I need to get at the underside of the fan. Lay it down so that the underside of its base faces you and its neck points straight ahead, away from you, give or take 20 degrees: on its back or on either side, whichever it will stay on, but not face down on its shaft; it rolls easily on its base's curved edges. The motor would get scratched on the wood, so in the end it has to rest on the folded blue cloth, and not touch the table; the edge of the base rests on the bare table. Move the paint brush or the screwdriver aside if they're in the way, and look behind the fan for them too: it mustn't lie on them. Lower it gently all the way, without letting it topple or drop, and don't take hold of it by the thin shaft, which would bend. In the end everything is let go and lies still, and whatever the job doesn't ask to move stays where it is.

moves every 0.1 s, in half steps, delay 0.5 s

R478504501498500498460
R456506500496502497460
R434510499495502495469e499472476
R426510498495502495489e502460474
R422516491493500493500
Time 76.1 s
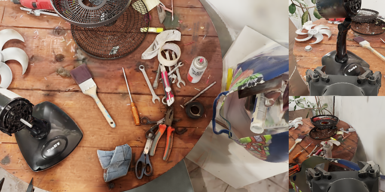C574 R619716318442560555570502572090e632691191 L407753259502556583600497499090e444709119

R424516494493500495500
R422514495493500495500e505470491
R422510497495500495500e509460495
R448512493495500495500
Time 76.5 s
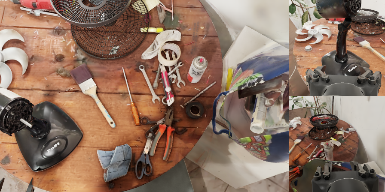C574 R608717319445563555572502570050e631689188 L407753259502556583600497499090e444709119

R448512495497500495500
R437512499495502495500e513448506
R418514497495498495500e520416513
R448518493493498495500
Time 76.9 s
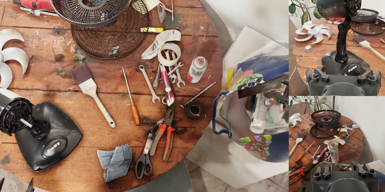C574 R594719319448567553573503568050e632684187 L407753259502556583600497499090e444709119

R448520493493498495500
R439516500495502495500e516438530
R418520495493498495500e518428545
R447518493495498495500
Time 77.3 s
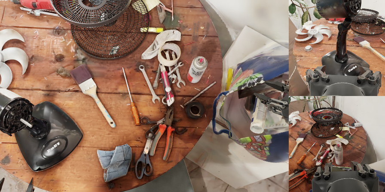C574 R583721320451569553575503567050e634677187 L407753259502556583600497499090e444709119

R446520495495498495500
R439520500495502495500e515462555
R418524495493498495500
R445518492494496497500
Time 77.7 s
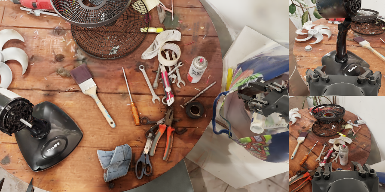C574 R572724320454573551576503565050e637666193 L407753259502556583600497499090e444709119

R444518494496496497500
R439522502497502495500e509484578
R418526497492498497500e510490602
R441520492494496497500
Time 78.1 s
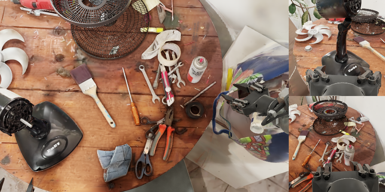C574 R561727320457576549577503563050e639659202 L407753259502556583600497499090e444709119

R444520496496496497500
R436524499494500497500
R419528499492498497500e492528618
R440518496e493516582
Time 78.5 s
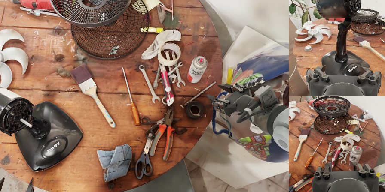C574 R550731321459578547578503562050e641657215 L407753259502556583600497499090e444709119

R440522496496498499500
R439528502496502497500
R417530499494498497500
R442520498
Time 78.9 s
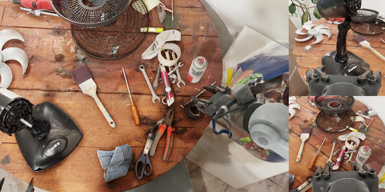C574 R540735321462581545579503561050e641660232 L407753259502556583600497499090e444709119

R440522498496496499500
R441530502494502497500
R423536500494500497500
R444524496
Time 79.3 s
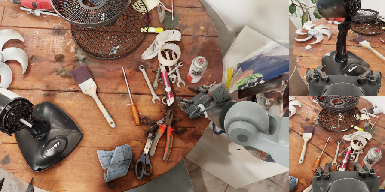C574 R530740322465583544580502560050e638666249 L407753259502556583600497499090e444709119

R444526496494498499500
R443534502494502497500e444518573
R427538502494500497500e430516583
R449522501
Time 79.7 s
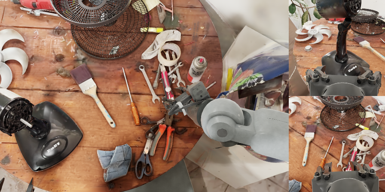C574 R519745323467585542581502559050e631674265 L407753259502556583600497499090e444709119

R449522503498498498500
R445534505496502497500
R431542503494500497500e425512562
R452530497e448496543
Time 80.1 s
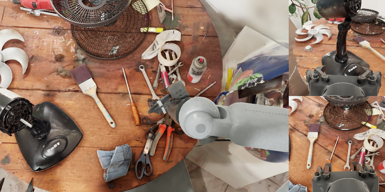C574 R509752323469587539581502558050e621679278 L407753259502556583600497499090e444709119

R453524504498498498500
R447532507496502497500
R435544505494502497500
R456532500e445500533
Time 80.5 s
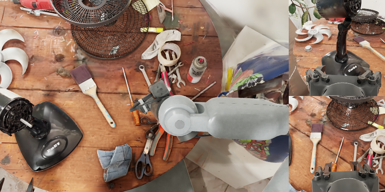C574 R498758324471588537582503558050e610682288 L407753259502556583600497499090e444709119

R456532500496500497500e445496531
R449534507497500495500
R436542507497500495500
R455530502
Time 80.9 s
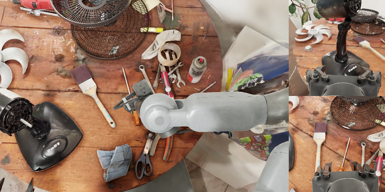C574 R488765326473589536582503557050e597684297 L407753259502556583600497499090e444709119

R458532498496500497500
R449538503496502497500e435504519
R443542502496502497500e427504520
R457528502499500496500
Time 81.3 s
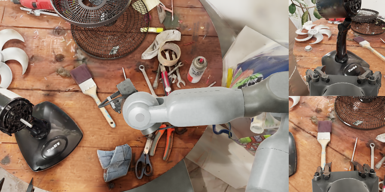C574 R479770328475591534583502556050e587685301 L407753259502556583600497499090e444709119

R465522503
R467520504496500497500
R472522500
R476516501
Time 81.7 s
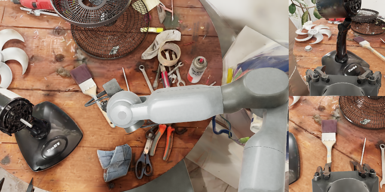C574 R471778328477592532583502555050e576688304 L407753259502556583600497499090e444709119

R482514498
R486512500
R488510498498502500500e481494503
R490508499e481492505
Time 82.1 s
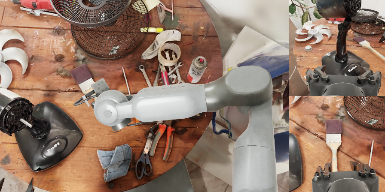C574 R464782329478593531583501555050e567689306 L407753259502556583600497499090e444709119

R490506503
R490506503
R490506501
R494504499
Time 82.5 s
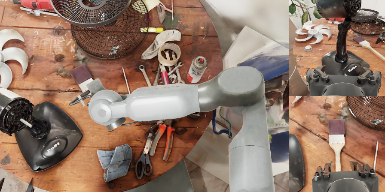C574 R462784329479593530584502554050e564689306 L407753259502556583600497499090e444709119

R498504498
hold
hold
hold
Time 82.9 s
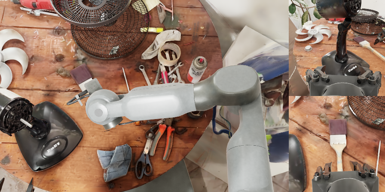C574 R460784330479593530584502554050e562689306 L407753259502556583600497499090e444709119

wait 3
R497514506
R492530511
R494544513
R492548511
R492546511
R493542509
R495534509
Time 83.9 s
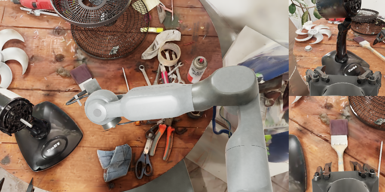C574 R459787331478593530584502554050e561690306 L407753259502556583600497499090e444709119

R495530507
R497518504500500498460e486500500
R500508500498500498460
R498498500500500500461
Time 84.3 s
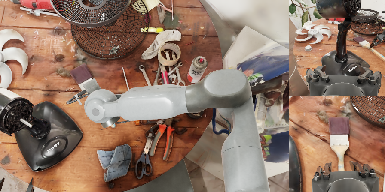C574 R457796333478593530584502554050e557694305 L407753259502556583600497499090e444709119

R499494504500500500480
R500496502500500500482
R499496504500500500482
R500498502500500500482
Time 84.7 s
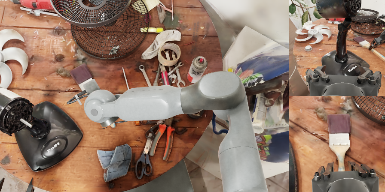C574 R457801334479593530584501554020e555695305 L407753259502556583600497499090e444709119

R504480503
R508462501500502500490
R532460504502512500490
R556468504502520500490
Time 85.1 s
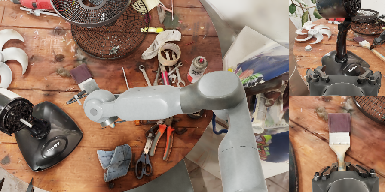C574 R457800334479593530584501554018e555694305 L407753259502556583600497499090e444709119

R548486501498514500490
R546494500498514502490
R550498503500518502490
R555502499500516500490
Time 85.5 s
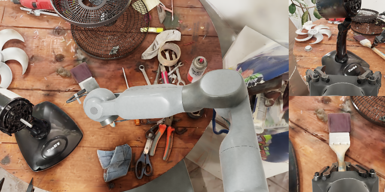C574 R459795334480593531586501551018e558693305 L407753259502556583600497499090e444709119

R535504497500510500490
R523512497498506500490
R519518497498506500490
R520520499500506500490
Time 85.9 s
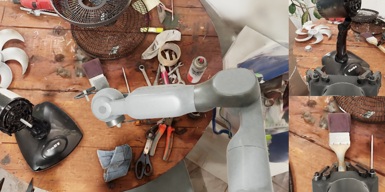C574 R471793335484593533592501540018e565692305 L407753259502556583600497499090e444709119

R518518498500506500490
R512516498
R506514497
R504514499
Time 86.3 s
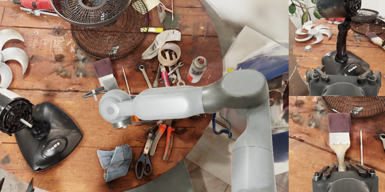C574 R475794335486593534594501535018e569693304 L407753259502556583600497499090e444709119

R504516499
R504516499
R502514498
R500508498
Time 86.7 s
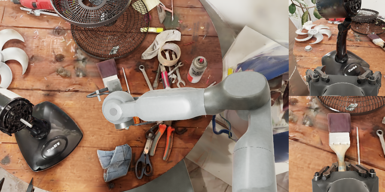C574 R477797335487593534594502533018e570694304 L407753259502556583600497499090e444709119

R500504498
hold
hold
R500502498500500500527
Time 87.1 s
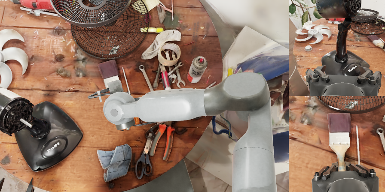C574 R478799335487593534595501533018e570695303 L407753259502556583600497499090e444709119

R500502500500500500527
R500500500500500500524
R500500498500500500507
R500500500
hold
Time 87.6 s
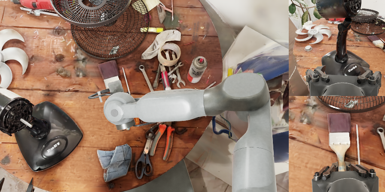C574 R478800335487593534595501533020e570695303 L407753259502556583600497499090e444709119

hold
hold
R503480492
R504460484
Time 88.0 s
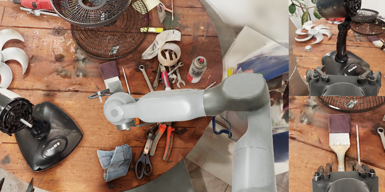C574 R478800335487593534595501533044e570695303 L407753259502556583600497499090e444709119

R506426473500496500540
R509404465500492502540
R507422467500478502535
R508454473502468502516
R511482477502464502505
R511494477500464500500
R513498482500464500500
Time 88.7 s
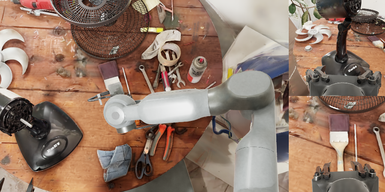C574 R479788328487593533594501535074e574691304 L407753259502556583600497499090e444709119

R508498483502464500500
R510500483502464500500e522456501
R509500479500464500500e518446504
R512496486502464498500
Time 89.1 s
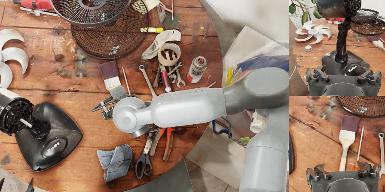C574 R480783322477593528581502558089e582685303 L407753259502556583600497499090e444709119

R510496485502464500500
R509498481500464500500e508448503
R511498481500466500500e499438506
R510494487502464500500
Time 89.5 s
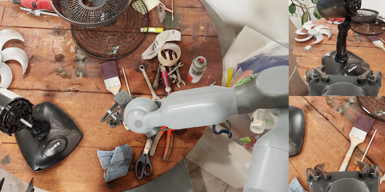C574 R480783317470593521562503578089e587679303 L407753259502556583600497499090e444709119

R506496483502462500500
R508500483502464500500e487446504
R508500485502466500500e477436509
R510496487502462498500
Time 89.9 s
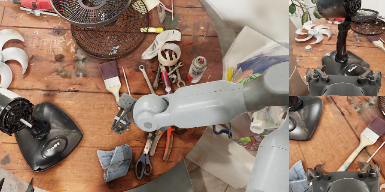C574 R481783312465593512540503592089e589671303 L407753259502556583600497499090e444709119

R508496485502462498500
R506498487502464500500
R504500482502464500500e465452505
R506500485502464500500e459452506
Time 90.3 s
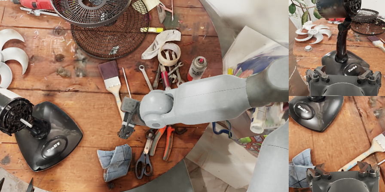C574 R481784307461592502514503599089e587662304 L407753259502556583600497499090e444709119

R508498485502462498500
R506500485502464498500
R504500482502462500500
R505500480502462500500
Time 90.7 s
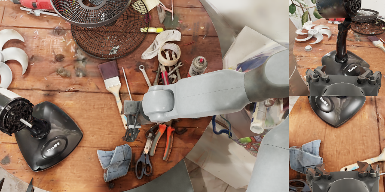C574 R482783302461592492487503599089e583655305 L407753259502556583600497499090e444709119

R506500485502464500500
R504498482500464500500
R504500482500464500500
R502500482502462500500
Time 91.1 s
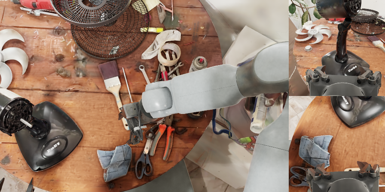C574 R483783297465592482460503592089e577649306 L407753259502556583600497499090e444709119

R504500482502462500500
R501500492502478500500e488502502
R501500494502482500500e492504503
R500498488500480500500
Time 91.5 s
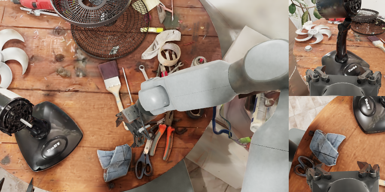C574 R484783292470592473437502578089e572646307 L407753259502556583600497499090e444709119

R500498488500480500500
R499500494500486500500
R499500494500486500500
R501500492500484500500
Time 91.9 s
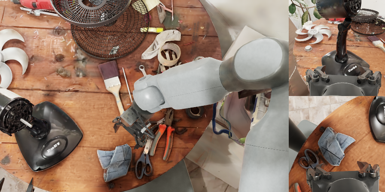C574 R485784289476592469423501564089e567645307 L407753259502556583600497499090e444709119

R502500488500482500500
R501500492500484500500
R501500496500492500500
hold
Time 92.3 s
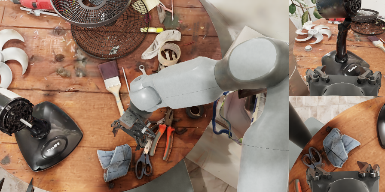C574 R485784287480592466416502554089e565645308 L407753259502556583600497499090e444709119

hold
hold
R497520495495500503500
R493538489489498507500
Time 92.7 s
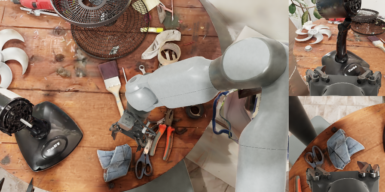C574 R485784285483592464411502545089e562645308 L407753259502556583600497499090e444709119

R494552485489500505500
R494554483492500503500
R491548479494500501500
R491544479
R491538481
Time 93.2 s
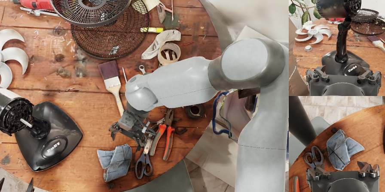C574 R484788284481590460410501545089e561650309 L407753259502556583600497499090e444709119

R493534481e496538501
R495522489500500500460e502526500
R495506493498500502460
R498500502500500502460
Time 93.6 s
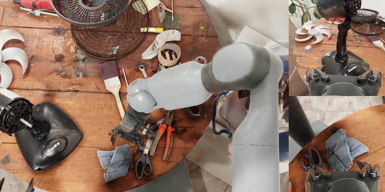C574 R483797280480588457411501545089e559658310 L407753259502556583600497499090e444709119

R497500504500500500460
R498500502500500500460
R500500502500500500460
R487498520
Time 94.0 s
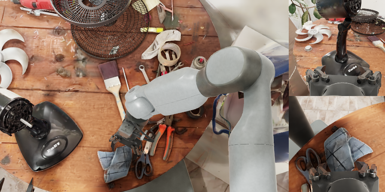C574 R482801278480588457410502544070e558662310 L407753259502556583600497499090e444709119

R475496537
R460496557
R457498561
R465498546e490524501
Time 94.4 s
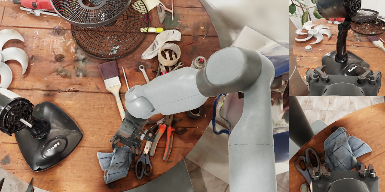C574 R482801278480588457410502544070e557662310 L407753259502556583600497499090e444709119

R469500546e494528499
R468500554500498502490
R473500551
R473498551
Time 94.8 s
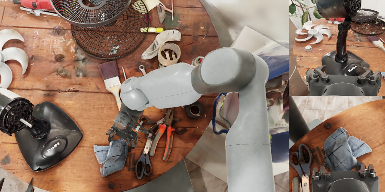C574 R477800288480588456410502544070e554664310 L407753259502556583600497499090e444709119

R474498555500502500490e486534496
R477500551e494532497
R477500551500508502490
R480500560498510500490
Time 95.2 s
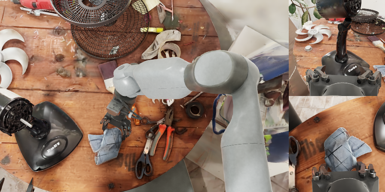C574 R471800299481588457410501543070e551669310 L407753259502556583600497499090e444709119

R483498552500508500490
R479498552502514502490
R476500557500524502490e503532496
R483500548500520500490e505530497
